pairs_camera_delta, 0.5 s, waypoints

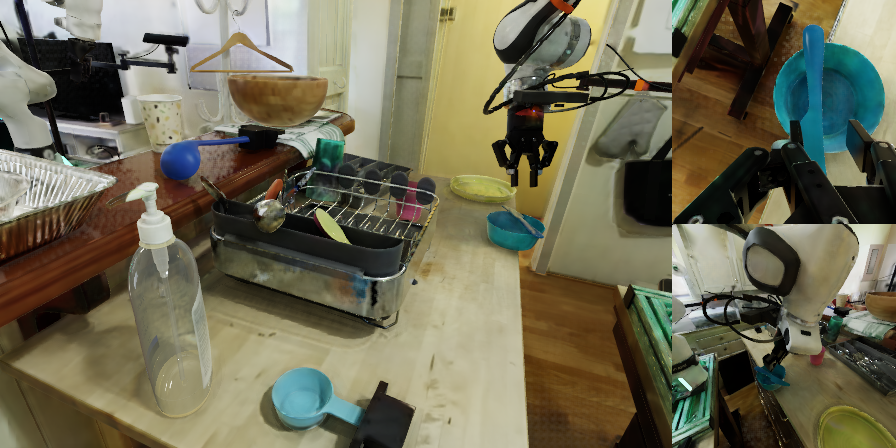R 415 -93 831, -2 100 -2, -100 -2 -1, 35. Camera 396, 4 -90 -44

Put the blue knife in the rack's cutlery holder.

position x=-5 y=+79 z=-6 rotation rx=+0.0 ry=-0.1 rz=+1.0 grip=-1
